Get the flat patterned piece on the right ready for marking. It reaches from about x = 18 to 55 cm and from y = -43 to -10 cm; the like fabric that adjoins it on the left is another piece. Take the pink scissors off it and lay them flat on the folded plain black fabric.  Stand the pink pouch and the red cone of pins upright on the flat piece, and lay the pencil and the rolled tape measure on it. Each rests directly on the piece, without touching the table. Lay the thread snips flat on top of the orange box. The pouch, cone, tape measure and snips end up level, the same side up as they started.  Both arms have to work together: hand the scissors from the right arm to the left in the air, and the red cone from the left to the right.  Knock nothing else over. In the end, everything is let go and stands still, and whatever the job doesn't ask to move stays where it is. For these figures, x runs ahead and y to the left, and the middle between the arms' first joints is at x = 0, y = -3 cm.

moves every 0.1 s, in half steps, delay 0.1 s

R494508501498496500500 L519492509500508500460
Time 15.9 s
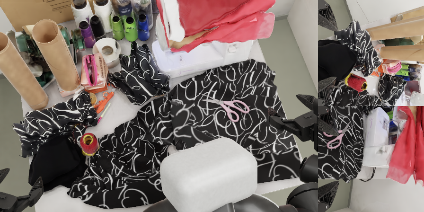C569 R599784361469555577593500538092e600777243 L409787312523559577596499472092e456767208

R490516500498490498500 L536484518500516502460
R480528501496482497500 L568472535497530504460
R476540498493478495500e548484493 L588464544495538503467e427476503
R470550499491472495500e563480499 L603458552497546506481e412474517
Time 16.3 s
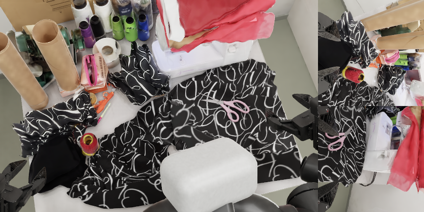C569 R596787361463557573589499546092e603776243 L418783316533560573591500459051e450766209

R468558499491466493500 L606462551497548508489
R466562499489464492500 L611466553497550506500
R466562497489466492500 L613470556497550506500
R464556500491466493500 L615478556495550505500
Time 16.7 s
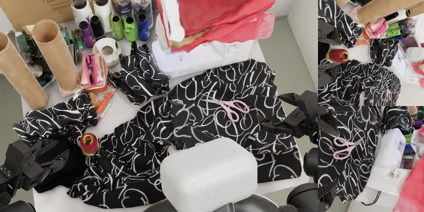C569 R588799361449564557573498568092e616772246 L442775329554564555570502428036e429761220

R464556500491466495500 L615484556495550505500
R469548501493470495500 L613494558497548506500
R473542502493476495500 L613500558497548506500
R480530501494482497500 L613510556495550505500
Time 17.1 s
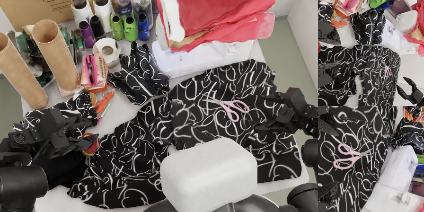C569 R583808361442568543559499581092e622770251 L462773339566567535546502411036e416757239

R486520502496486497500 L609516555495548505500
R494512501498494498500 L603520552495544505500
R498504502 L600520550497544506500
L577514538497532504500
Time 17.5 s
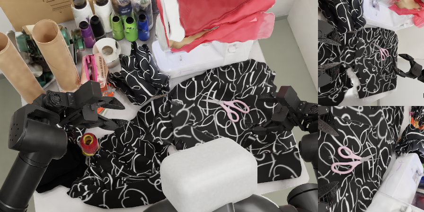C569 R580812361439570537552500585092e625769255 L486777351571570508511500401036e413752267

L557510527498522502500
L526504514500512500500
L509502505
hold
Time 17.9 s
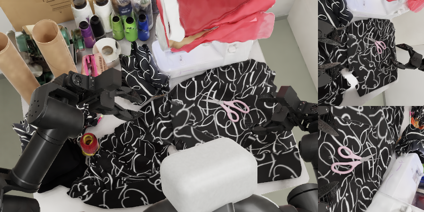C569 R580812362440570537552500585092e624769255 L493778354571570500501499400036e417752278

hold
hold
R493514505
R486528512
R473546516
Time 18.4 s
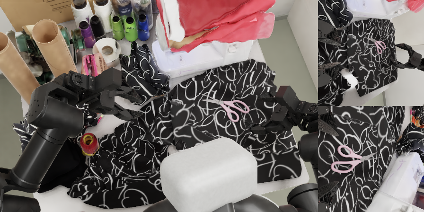C569 R579814363440571538553499585092e623770256 L493778354571570500501499400036e417752278

R468556521
R467552517
R472540514
R480528511
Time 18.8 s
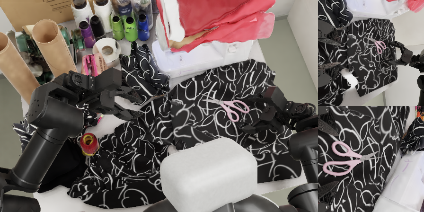C569 R574823366440571538553499585092e620772259 L493778354571570500501499400036e417752278

R487520506
R493510503500502502460
R496504501500502502460
R498500500500500500460
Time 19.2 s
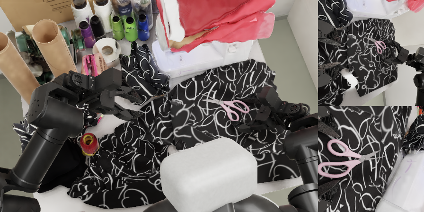C569 R572827368440570538553500585070e619773260 L493778354571570500501499400036e417752278

R500500500500500500460
R500500500500500500460
R500500500500500500460
R492480497500496500490
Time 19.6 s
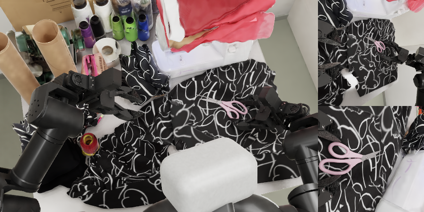C569 R572827368440570538553500585070e619773260 L493778354571570500501499400036e417752278

R485460494500492500490
R469426493502484500490
R457404489502478500490
R435396486504476501490
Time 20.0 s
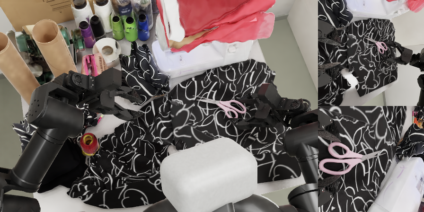C569 R568818365437571532547501588070e621772263 L493778354571570500501499400036e417752278

R418402481502474500490
R401420475502472500490
R395430474504474501490
R386444466502474500490
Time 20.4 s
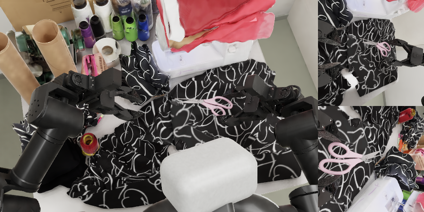C569 R552801361432570521531501595070e622770273 L493778354571570500501499400036e417752278

R384450466502474500490
R386462466502480500490
R387472469502488500490
R411482474502494502490
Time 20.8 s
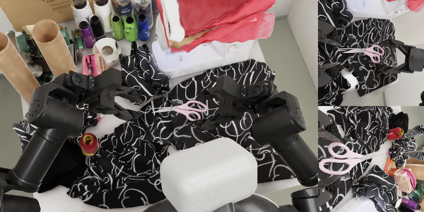C569 R530793355430571512518501598070e617770285 L493778354571570500501499400036e417752278

R436490480
R471496492
R489496494
hold
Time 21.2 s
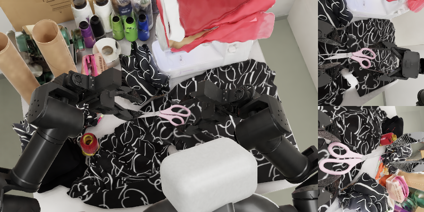C569 R520791352430570511516500599070e611771289 L493778354571570500501499400036e417752278

hold
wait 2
L512516498500496502500
L525534498
L536544491498496500500
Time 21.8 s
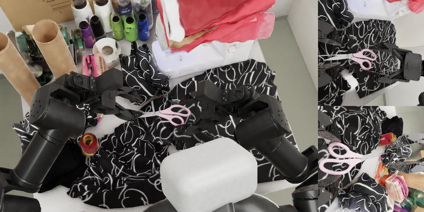C569 R520791351429570511516500599070e611771289 L494780355570571502502500400036e418753278

L537548494498494500500
L533540495
L529530494
L516516498500500500464
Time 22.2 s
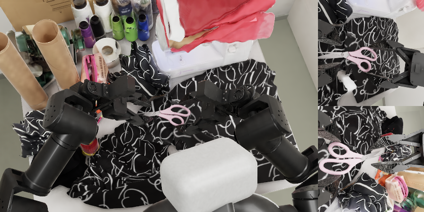C569 R520791351429570511516500599070e611771289 L501788354570571503505499400036e421757277

L506508499500500500464
L500502500500500500474
L500502500500500500487
L500502502500500500486
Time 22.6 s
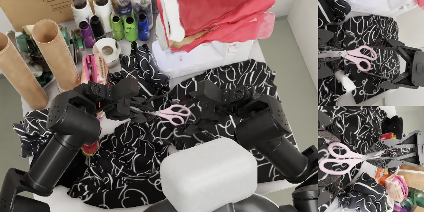C569 R520791352430570512516500599070e611771289 L502789354570571503505499400014e422758277

L500502500500500500486
hold
hold
R498500500500498500524
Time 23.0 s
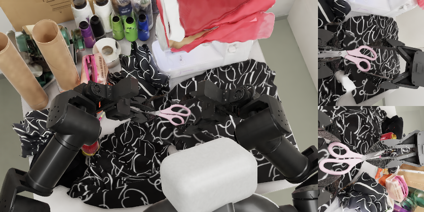C569 R520791352430570512516500599070e611771289 L502789354570571503505499400014e422758277

R498500500500498500524
R510488498501494504521
R523478497500492510510
R538474502499486518488 L481498493500490498490
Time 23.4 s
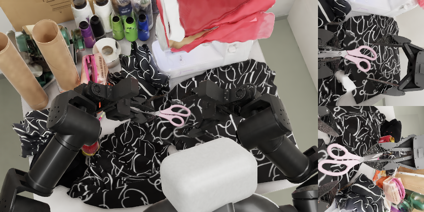C569 R521788351426567508511500599093e612771287 L502790354570571503505499400014e421758275

R542474504500478524486 L462498484500480498490
R529504521500480526488 L430496467500468500490
R509532532498480526495 L410494454500458498490
R494542525495484519500 L393496447500450498490
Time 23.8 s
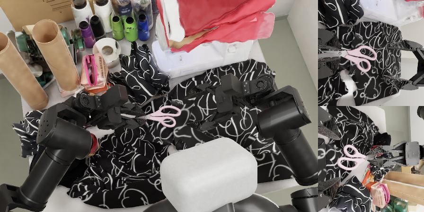C569 R524785352416553497495499600079e614772283 L493789349569570515522499403014e418759264

R492536525496490514500 L387496444500448498490
R494518515499496506500 L385494444500446500490
R497510506 L387494444500446498490
L387496444500446498490
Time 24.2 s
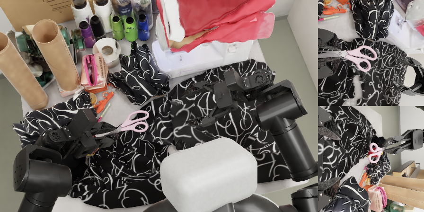C569 R523791356412546490489500599078e611773285 L471789339560570539556499417014e420760236

L383498444500446498490
L385496444500446500490
L385498444500444500490
L392502449500448498490
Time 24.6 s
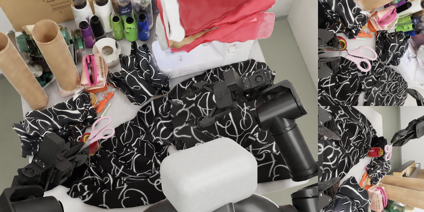C569 R523791356412546490489500599078e611773285 L448789328542569559583498444014e434762214

L396510452500450498490
L396532456500470500490
L397552456500490500490
L415584461
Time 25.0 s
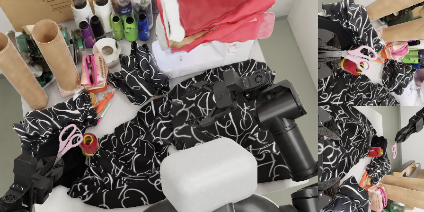C569 R523791356412547490489500599078e611773285 L428792319526569568594498466014e447762205

L440600471
L474590484e502488484
L495570493e494486487
L505546497
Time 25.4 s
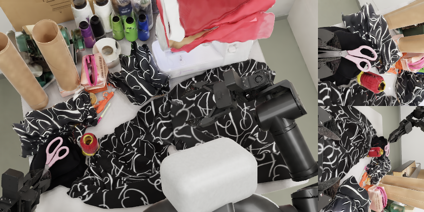C569 R523791356412547490489500599078e611773285 L417809315524569568595498468014e450760201

L505532497
L502514500
L500506500e494494497
Le495494495
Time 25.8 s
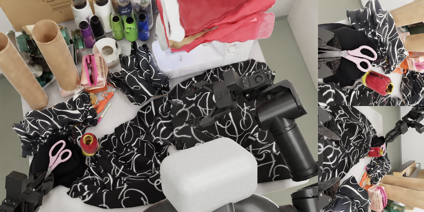C569 R523791356412547490489500599078e611773285 L417815314525569568595497468014e449760200

hold
hold
hold
hold
L502498500500500500521
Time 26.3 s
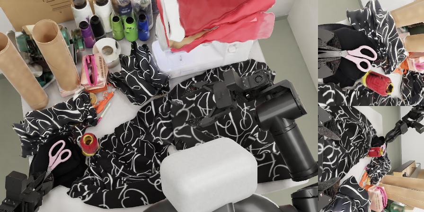C569 R523791356412547490489500599078e611773285 L417815314525569568595497468014e448759200

L502498500500500500521
L501478496500508500517
L497462491500516500507e461472490
L498438498501530504540e438462497
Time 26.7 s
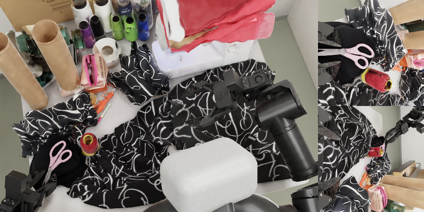C569 R523791356412547490489500599078e611773285 L418812314528569567593497464032e446758200

L508426499499540506540
L538446532499544506535
L566472561499546506517
L584488572500546502507
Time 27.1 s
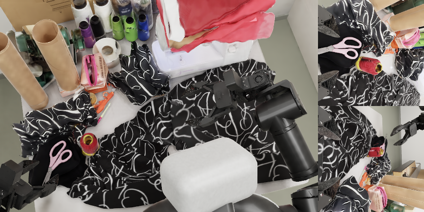C569 R523791356412547490489500599078e611773285 L423801318544570557580499440073e432752204

L582494569500544502500
L563498552500534502500
L545498537498524502500
L522500517498512500500
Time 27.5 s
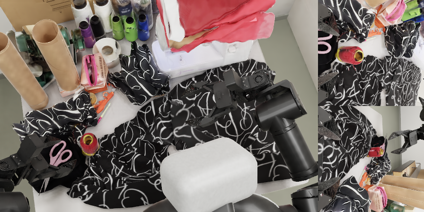C569 R523791356412547490489500599078e611773285 L438800331557571542560499420077e419751217

L507500505
hold
hold
hold
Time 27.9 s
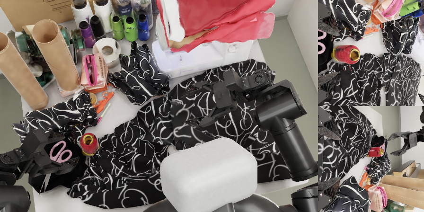C569 R523791356412547490489500599078e611773285 L439800331558571541558499419077e417751220

L509512505
L518524513
L531540523
L540552530
L542552529
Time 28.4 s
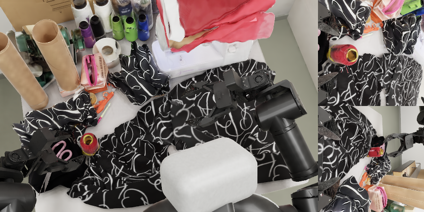C569 R523791356412547490489500599078e611773285 L445807335558571541558499419077e417753224

L538546526
L529534521
L522526515
L511514510500498500460
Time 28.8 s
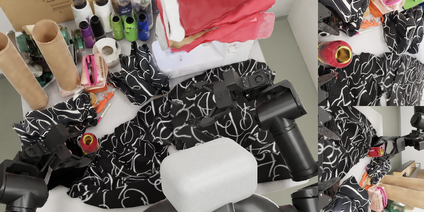C569 R523791356412547490489500599078e611773285 L450814339558571540558499419077e418756228

L503504505500498500460
L500500502502500500460
L500500502502500500460
L498500502500500502460
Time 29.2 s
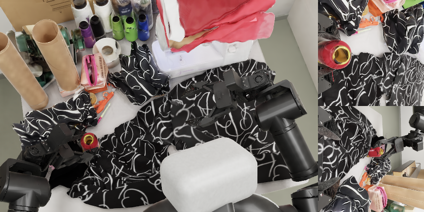C569 R523791356412547490489500599078e611773285 L452815340558570541558499419053e418757229

L498500502500500502460
hold
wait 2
L500480500500504500490
L500458500500508500490
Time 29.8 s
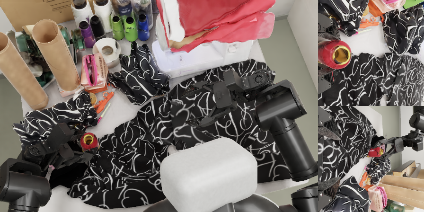C569 R523791356412547490489500599078e611773285 L452815340558571540558499418052e417756229

L504422503502516500490
L509398505502522500490
L544406519502528500490
L577428528502530502490
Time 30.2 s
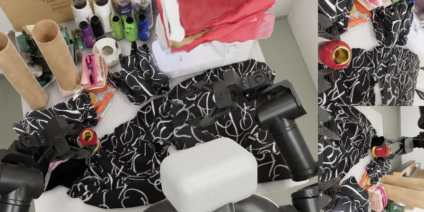C569 R523791356412547490489500599078e611773285 L454800340563571533547498412052e413752234

L609460529500532500490
L619480530502530500490
L621492529500528500490
L621492531500526500490
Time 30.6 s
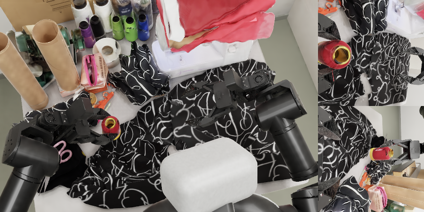C569 R523791356412547490489500599078e611773285 L474793346568571520529499404052e410751252

L625492529500528498490
L627490528500528498490
L617492526500518500490
L612494523500506500490
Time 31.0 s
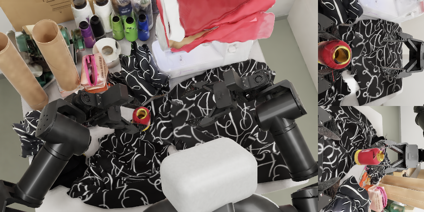C569 R523791356412547490489500599078e611773285 L498792352570571508512499401052e418756271

L585496515
L564498508
L527500506
L510498502
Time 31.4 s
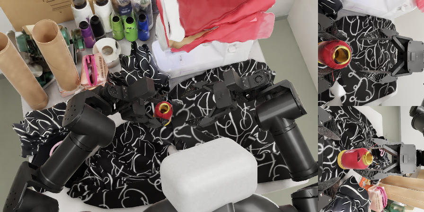C569 R523791356412547490489500599078e611773285 L513791355570571507510499401052e426760281

L500498502
hold
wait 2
R488508498
R476516498
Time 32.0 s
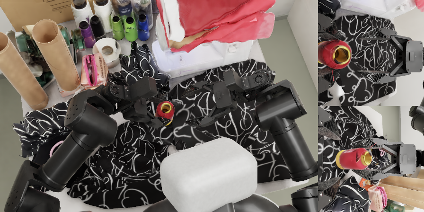C569 R523791356412547491489500599078e611773285 L514791355570571507511499401052e427760281

R457528493
R444534494
R443532489
R449526492
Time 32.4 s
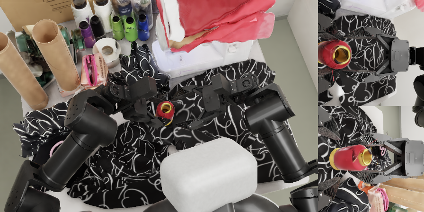C569 R513797355412547491489500599078e606775285 L514791355570571507510499401052e427760282

R462520494
R470514495
R484508498500498500460e505496507
R494502499500498502460e513494508
